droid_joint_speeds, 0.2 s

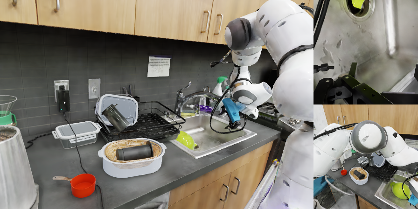R joints -35 51 -27 -99 104 143 -23, 418 -598 187, 61 -22 -77, 68 -35 64, 88. Camera 29 532 615, 60 -74 -30, -76 -65 8

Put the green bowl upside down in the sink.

[0.17, -0.47, -0.08, -0.45, -0.09, 0.09, -0.02, 0.00]
